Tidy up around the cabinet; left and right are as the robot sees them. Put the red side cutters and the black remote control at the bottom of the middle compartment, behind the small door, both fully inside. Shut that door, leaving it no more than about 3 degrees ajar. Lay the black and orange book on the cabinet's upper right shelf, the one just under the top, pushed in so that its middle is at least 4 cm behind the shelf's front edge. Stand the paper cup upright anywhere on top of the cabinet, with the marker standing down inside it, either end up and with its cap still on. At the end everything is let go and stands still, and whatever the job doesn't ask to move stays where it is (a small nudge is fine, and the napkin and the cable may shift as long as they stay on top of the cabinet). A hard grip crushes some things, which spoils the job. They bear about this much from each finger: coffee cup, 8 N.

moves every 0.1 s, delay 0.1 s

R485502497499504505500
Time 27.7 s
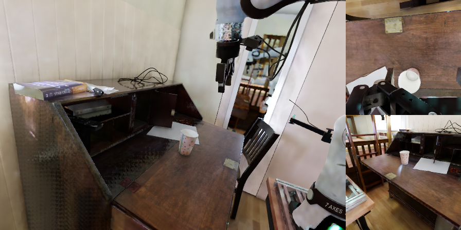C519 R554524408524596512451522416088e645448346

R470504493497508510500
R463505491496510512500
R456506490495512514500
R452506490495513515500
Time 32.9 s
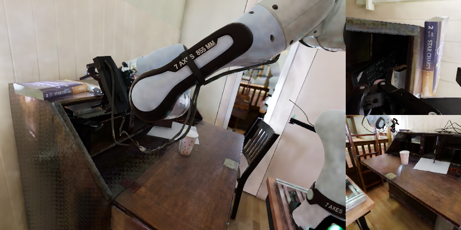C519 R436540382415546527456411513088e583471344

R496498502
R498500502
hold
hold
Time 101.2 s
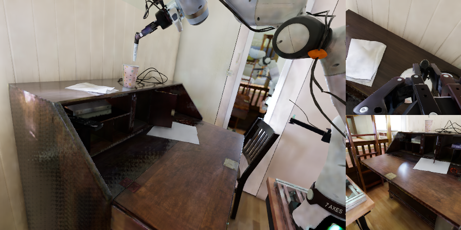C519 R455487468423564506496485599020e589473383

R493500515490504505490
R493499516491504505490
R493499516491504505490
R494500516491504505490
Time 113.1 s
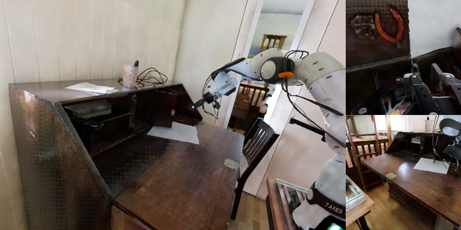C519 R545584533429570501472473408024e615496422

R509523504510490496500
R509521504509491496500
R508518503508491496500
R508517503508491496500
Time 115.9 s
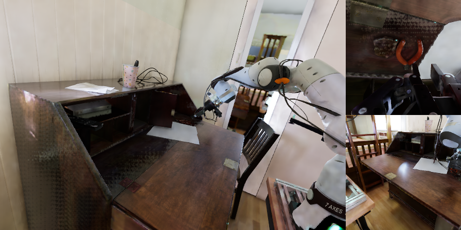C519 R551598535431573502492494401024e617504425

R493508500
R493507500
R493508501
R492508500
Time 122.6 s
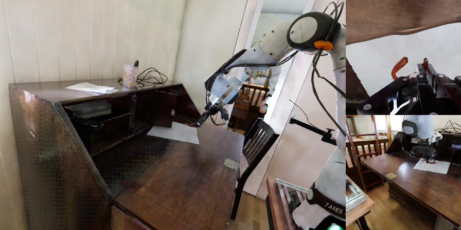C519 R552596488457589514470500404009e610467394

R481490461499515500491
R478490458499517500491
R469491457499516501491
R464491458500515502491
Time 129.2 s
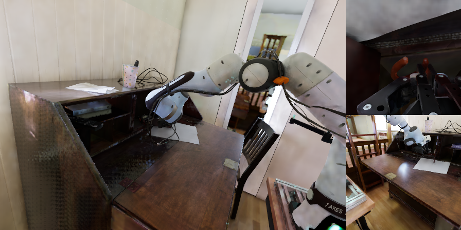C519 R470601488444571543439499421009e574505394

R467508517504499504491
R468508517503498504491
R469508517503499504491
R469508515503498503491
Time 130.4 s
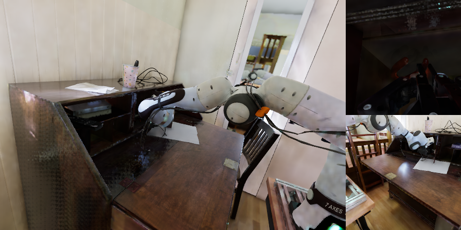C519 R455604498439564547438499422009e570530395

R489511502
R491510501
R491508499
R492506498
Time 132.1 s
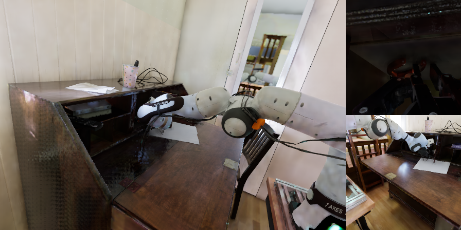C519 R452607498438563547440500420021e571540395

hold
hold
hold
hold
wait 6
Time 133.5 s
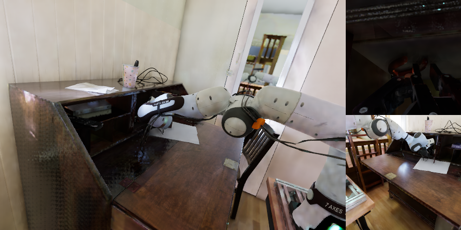C519 R452607499438563547440500420021e571539395

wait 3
R503493498
R505486496
R512481491499501498500
R520478487499502497500
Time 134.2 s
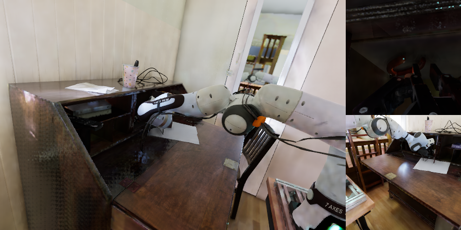C519 R452605498437563545440499420021e571534395

R532482480497502495500
R542487474496503493500
R541493476496502493500
R546494474496503492500
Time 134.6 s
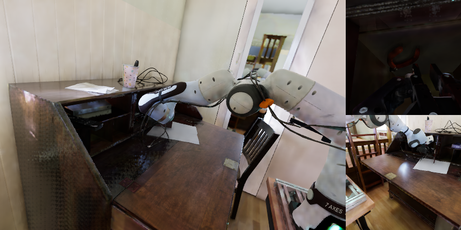C519 R457600493439566544440498420021e570520394

R550494474496503492500
R545495479497503493500
R548494478497503493500
R550493477497503492500
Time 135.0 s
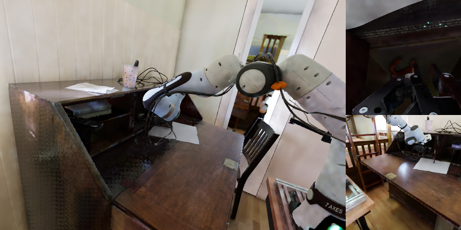C519 R466599486444572541440498420021e573505392

R545493482498504494500
R544491478498503494500
R544489474498503493500
R536490479499503494500
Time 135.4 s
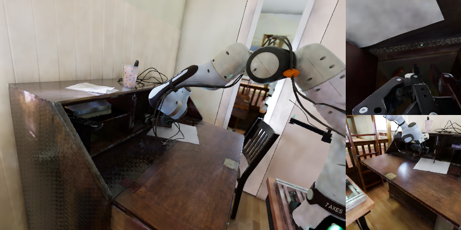C519 R476598479448577537439498421021e576494389

R527486473499501496500
R518482468500500498500
R512481466500500499500
R507479463501499499500
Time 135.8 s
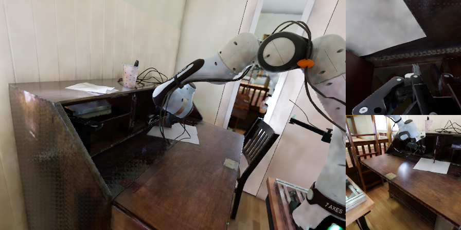C519 R481595470450580534441499419021e579485384

R503478462502498500500
R501477462502498500500
R502481473
R501481475503499501500
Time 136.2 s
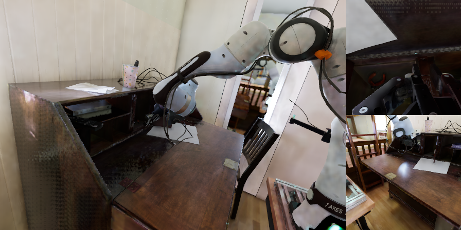C519 R479589454449580530447498415021e582477377

R500480475504499501500
R497479472504498502500
R498482478504499501500
R496481476504498502540
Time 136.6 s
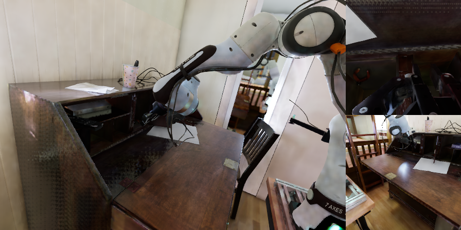C519 R477586444447580528451498413021e584474374

R494481475505497502540
R492479472506497503540
R494482479505497502539
R492482478506497502531
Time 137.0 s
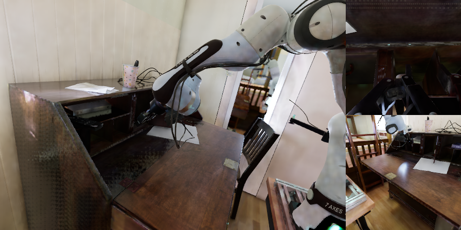C519 R473581433444578526456498410046e586470370

R490481477506496503522
R488480474507496504514
R490483480506497503506
R489483479506497503500
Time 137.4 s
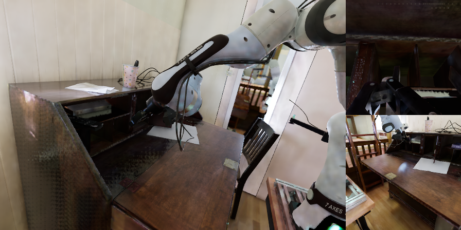C519 R469577423440576524462500407072e587468367

R487482478506496504500
R484480475507496504500
R487482482506497504500
R486482480506497504500
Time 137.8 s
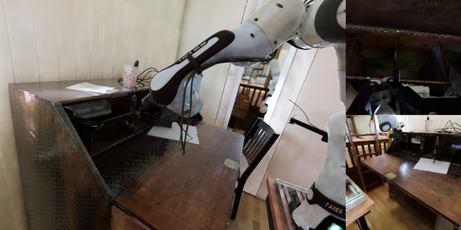C519 R465573412437574523469502405073e588467364

R485481479507496505500
R484481476507496505500
R486483481506497505500
R487484483506497504500
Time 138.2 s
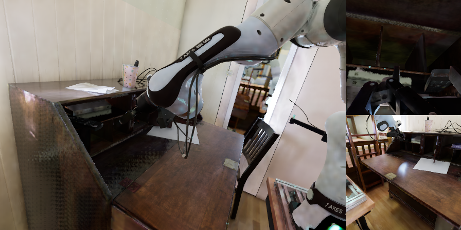C519 R460568401433571521476505403073e588466361

R488486488505498504500
R489486491505498504500
R490487495505499504500
R491489497504500504500
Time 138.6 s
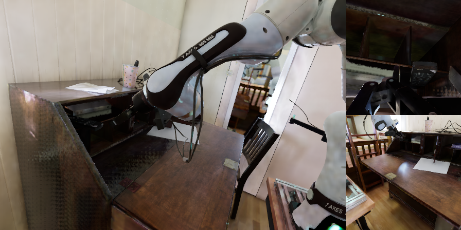C519 R457565394430569519480507402073e588466358

R492490499504500503500
R492491501504500503500
R492490502504501503500
R492490504504501503500
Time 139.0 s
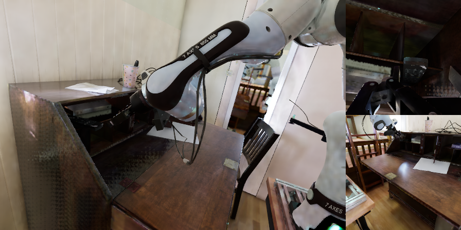C519 R456564390430569518483508402073e589466358

R491490504503501504500
R492491506503502504500
R493492509503502503500
R494493511502503503500
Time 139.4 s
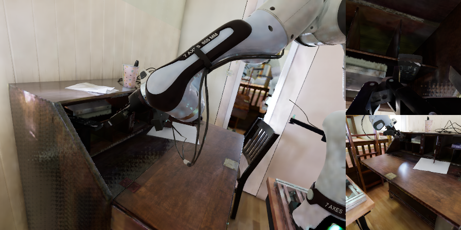C519 R455563388429568518484509402073e589466357

R494494512502503503500
R494494512502503503500
R494494512502503503500
R494495510502502502500
R495497508
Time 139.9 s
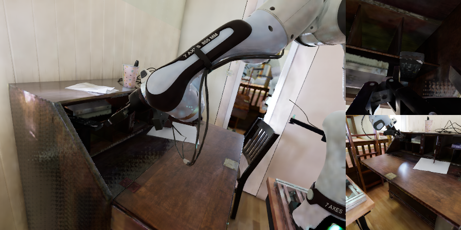C519 R455562389428567519484511402073e589466357

R495499504
R495501501
R496503499
R497503499
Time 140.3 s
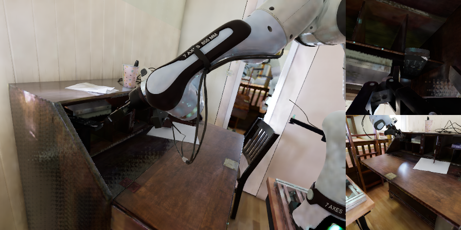C519 R454561391428566521482511402073e588466357

R498503500
R499502501
hold
hold
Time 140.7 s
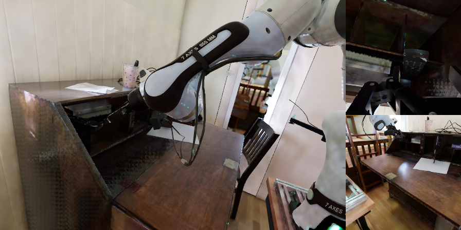C519 R453562391428566521482511402073e587467356

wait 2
R491507503
R481515507
R474522509
R472525511
R477521509
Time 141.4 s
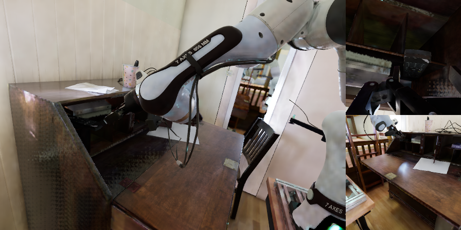C519 R448566392428566521482512402073e583470357

R479517508
R482513506
R483510505
R487508504
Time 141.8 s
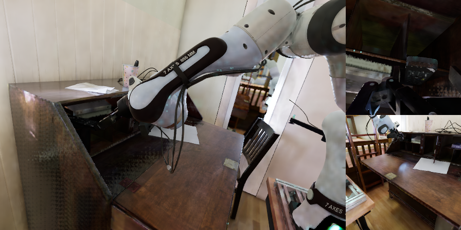C519 R444570394428565522482512402073e579475358

R489508503
R491508502
R491508502
R491508502
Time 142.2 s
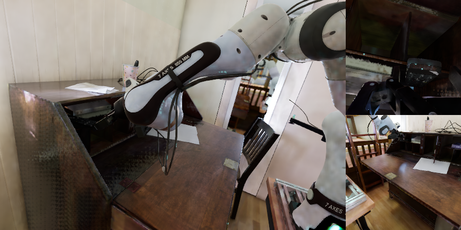C519 R441572395427565522481512403073e576478358

R490508502
R492507501
R495505500
R497504499
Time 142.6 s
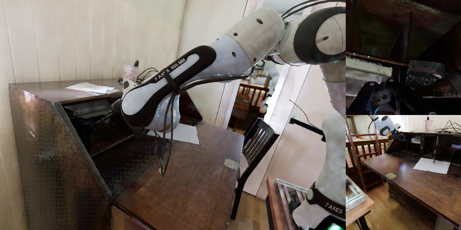C519 R439573396427564523481513403073e575480358

R498502498
R498502498498499499460
R499502498498499499460
R499502499498499499460
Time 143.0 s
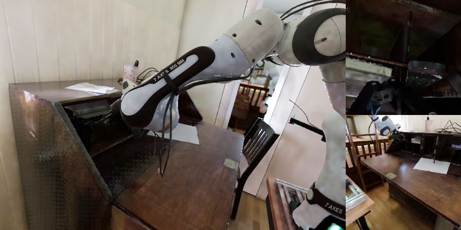C519 R439574396427565522481512403060e574480359

R500502500498499499460
R500501500499499500460
R500501500499500500460
R501501499499500500460
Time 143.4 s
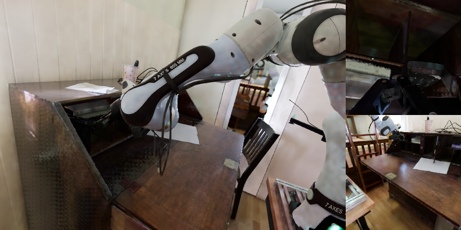C519 R438574396427565521482511402051e574480359

hold
hold
hold
R501501499
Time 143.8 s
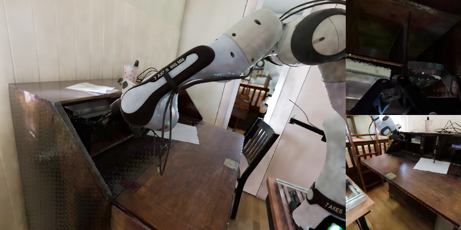C519 R438574396427565521482511402051e575480360

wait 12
R506496498
R510491497
R524487494
R537483490
R549482488500501499490
R556482489499502499490
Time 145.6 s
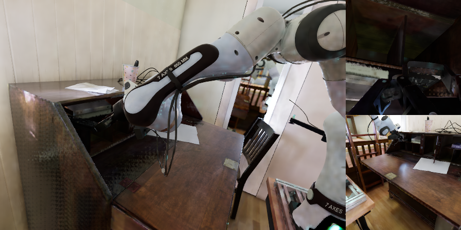C519 R444574393428566519482509402051e578477360

R557481490499503499490
R558482491497505499490
R559484493495507499490
R559485494493508499490
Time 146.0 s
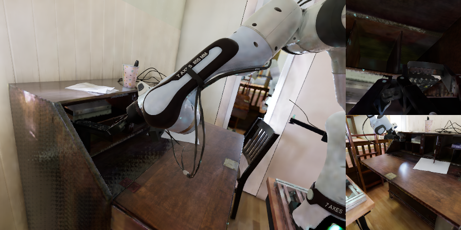C519 R456574389430569519481507402051e584470361

R557488506494508498490
R555490518495508498490
R546491523496507498490
R539493531497506498490
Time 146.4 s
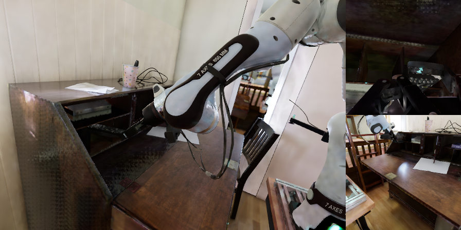C519 R470574389434573518475502403051e592463362

R533496536498505498490
R529498541498505498490
R521496531498504498490
R520497532498503498490
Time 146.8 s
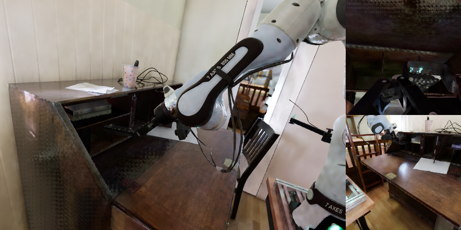C519 R479577399437575520470501404051e597461366

R518497533498503498490
R520498538498503498490
R518497534499503498490
R518498536499503498490
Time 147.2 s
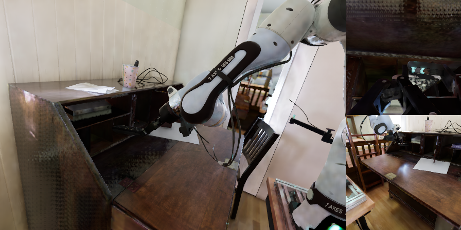C519 R485579410440578520468500405051e600461372

R518500536499503498490
R519502539498503498490
R515501533499503498490
R515503536499504498490
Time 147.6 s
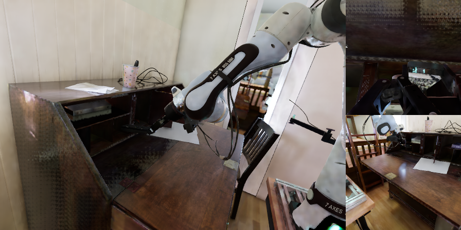C519 R491581421443580521466500406051e602461376

R515504537499504498490
R515505542499503498490
R511503537499503498490
R511503541499502499490
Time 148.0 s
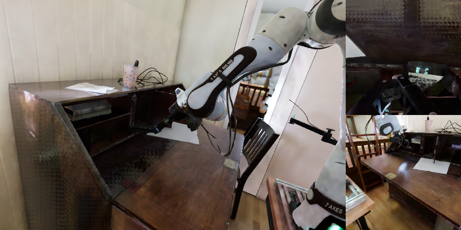C519 R496584428446581521463500407051e604462380

R509503542499502499490
R511504546499502499490
R508502540
R508502542
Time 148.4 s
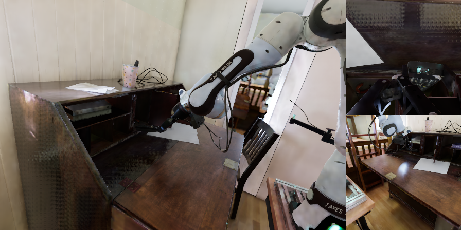C519 R502587439449583521460499408051e606463385

R509502543501499500490
R510502546
R509501541
R507501538
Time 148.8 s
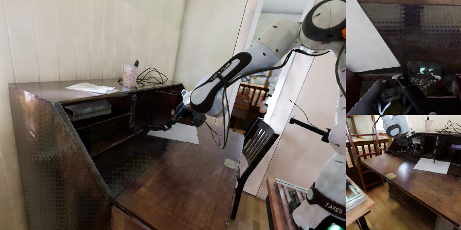C519 R506589449450584522459499409051e609465391

R505500533
R503499529
R502498526
R501498524
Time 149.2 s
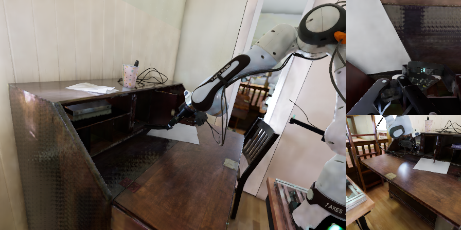C519 R510590458450584522459499409051e612467396

R500497521
R500497519
R500497518
R500497517
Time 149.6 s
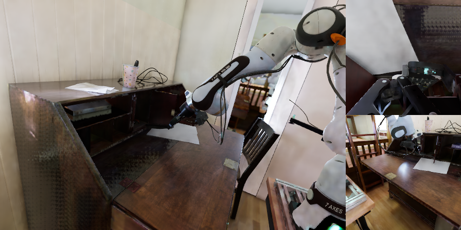C519 R511591461449583521459499409051e613468398

R501497517
R500496515
R499496513
R498496511
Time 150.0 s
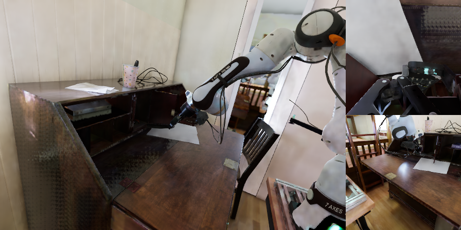C519 R512591463449583521459499409051e614469399

R497495509
R497495509
R497495509
R498496508
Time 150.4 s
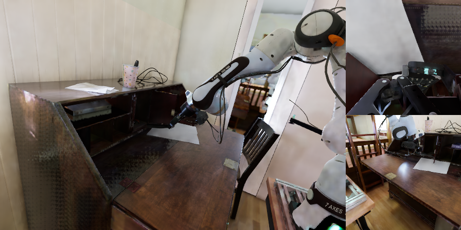C519 R512591464449583521460499408051e614469400

R499498506
R500500503
hold
hold
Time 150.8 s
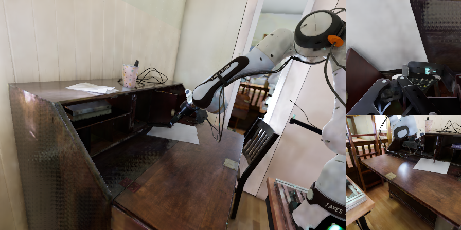C519 R511590466449583522461500408051e614469400

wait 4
R487503505501499502490
R473508511502497506490
R469510513503497507490
R461514517503497509490
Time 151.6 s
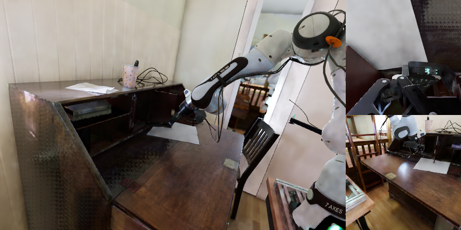C519 R508591466447582521463500407051e614472402

R457515521504497510490
R460513520504498509490
R457512521504498508490
R454512520504499507490
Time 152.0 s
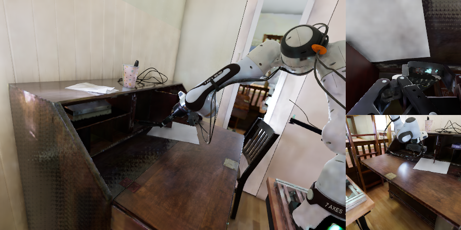C519 R499594471441578520466499406051e611480410

R457509517504499506490
R454510517504499505490
R453511518505499504490
R460511517504499503490
